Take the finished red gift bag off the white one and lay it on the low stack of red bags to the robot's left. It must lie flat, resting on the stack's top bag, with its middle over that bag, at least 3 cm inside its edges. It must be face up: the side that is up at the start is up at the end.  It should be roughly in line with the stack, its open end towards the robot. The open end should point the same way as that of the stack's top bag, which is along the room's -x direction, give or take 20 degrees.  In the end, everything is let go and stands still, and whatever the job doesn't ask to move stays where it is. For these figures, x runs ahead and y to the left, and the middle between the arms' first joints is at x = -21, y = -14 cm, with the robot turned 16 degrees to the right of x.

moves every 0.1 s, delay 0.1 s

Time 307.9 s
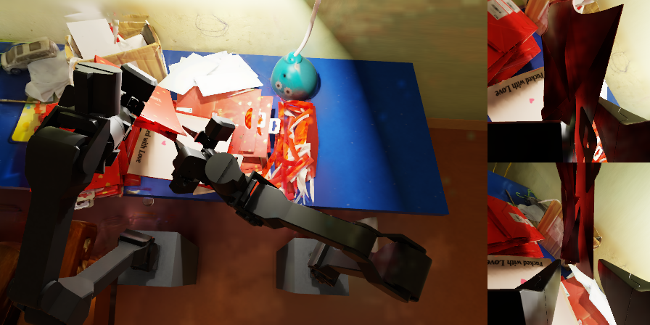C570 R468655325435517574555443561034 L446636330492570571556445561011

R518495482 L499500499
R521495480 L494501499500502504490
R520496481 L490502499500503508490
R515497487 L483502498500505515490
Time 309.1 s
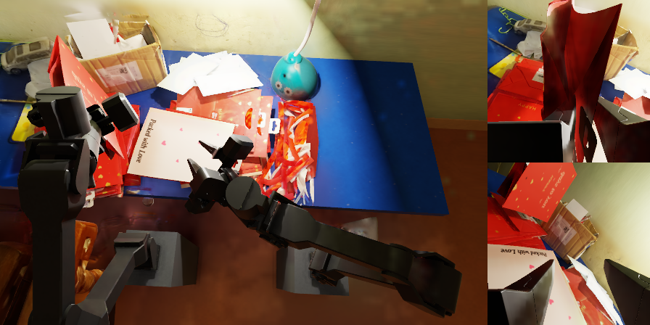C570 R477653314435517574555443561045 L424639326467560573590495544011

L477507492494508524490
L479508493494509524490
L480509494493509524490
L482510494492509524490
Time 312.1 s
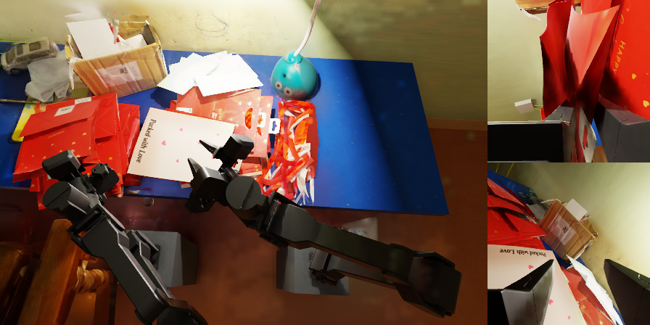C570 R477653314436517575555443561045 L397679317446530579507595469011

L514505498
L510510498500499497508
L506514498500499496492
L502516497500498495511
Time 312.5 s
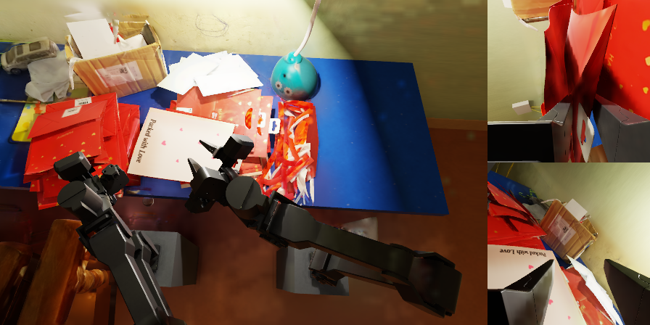C570 R477653314436517575555443561045 L402682317447531578510595469018

L502517497499499495508
L502516494497499494514
L504515493496499494508
L506508491495500493509
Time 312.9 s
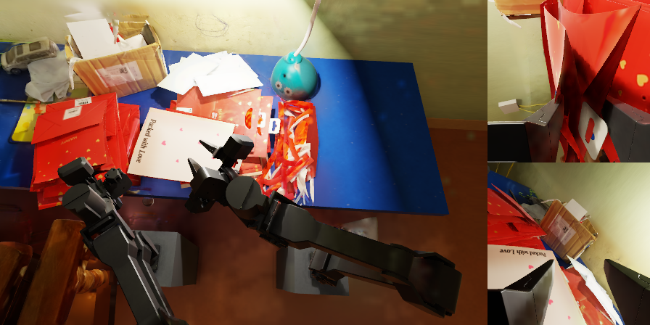C570 R477653314436517575555443561045 L402688315448537577517593467036

L508503489493500493500
L508498487493499494500
L510495487493500495500
L509489487493500495500
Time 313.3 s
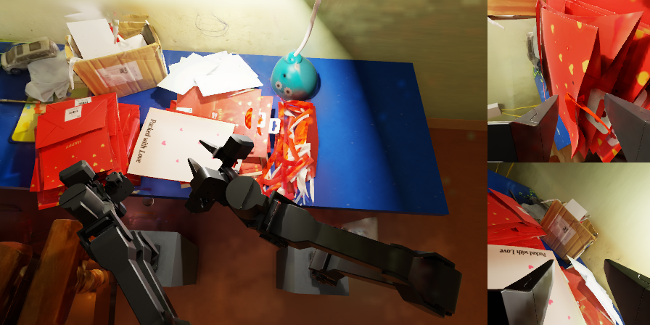C570 R477653314436517575555443561045 L405689310451548573525588459041

L508484487493500496500
L508479489493500495500
L507476490492500494500
L506476492492500495500
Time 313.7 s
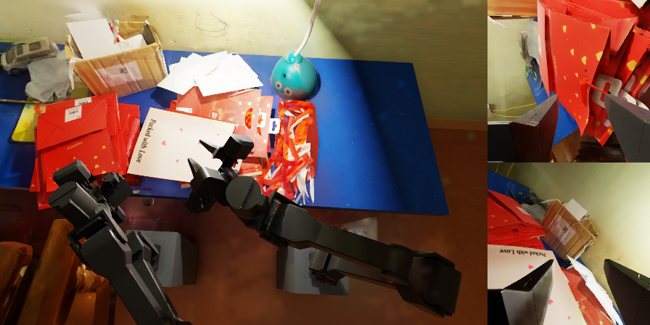C570 R477653314436517575555443561045 L409681306454557568530582452041

L505479494493500496500
L503490496496500497500
L500497498
hold
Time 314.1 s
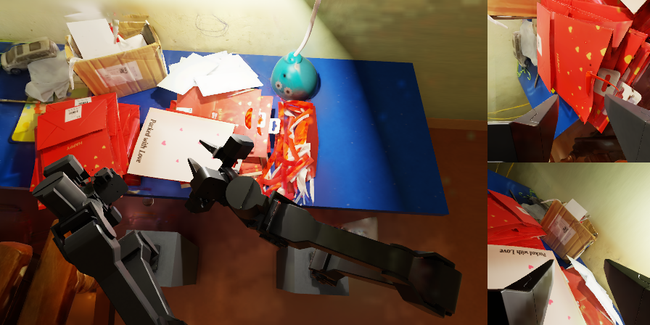C570 R477653314436517575555443561045 L410674303456564563534577446041

hold
hold
hold
hold
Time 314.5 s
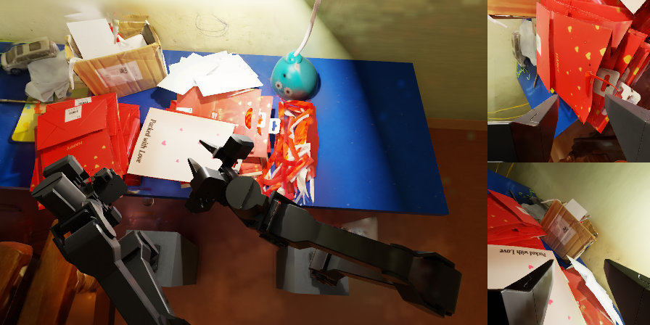C570 R477653314436517575555443561045 L410674303457564563535577446041

hold
hold
hold
hold
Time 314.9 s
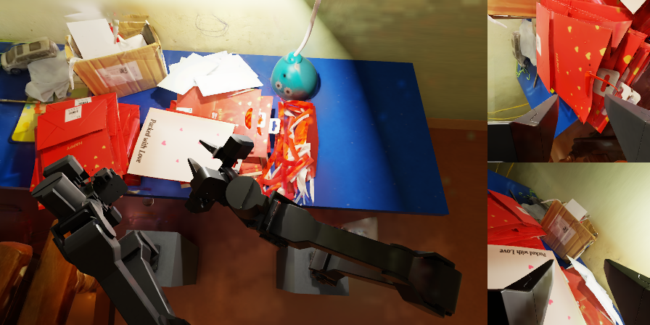C570 R477653314436517575555443561045 L410674303457564563535577446041

hold
hold
hold
hold
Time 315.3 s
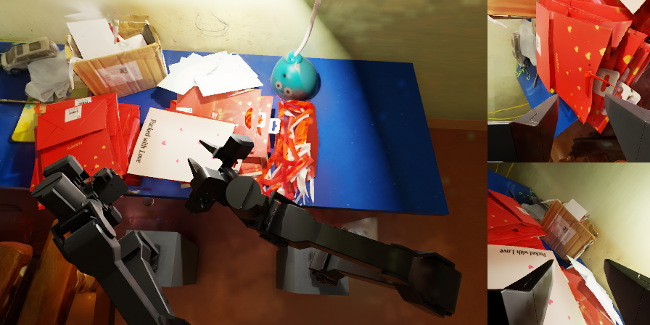C570 R477653314436517575555443561045 L410674303457564563535577446041

done
